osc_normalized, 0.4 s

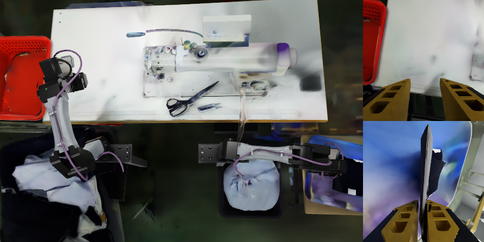R -65 -778 100, -12 -64 -76, -13 -74 66, 9. L 269 327 519, 45 7 -89, 17 -99 0, 43. Camera -122 -200 1679, 19 9 -98, 1 -100 -9

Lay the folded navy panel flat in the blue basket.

[-0.009, 0.002, -0.001, 0.009, -0.006, -0.004, 1.00, 0.000, 0.000, 0.000, 0.000, 0.000, 0.000, 0.10]
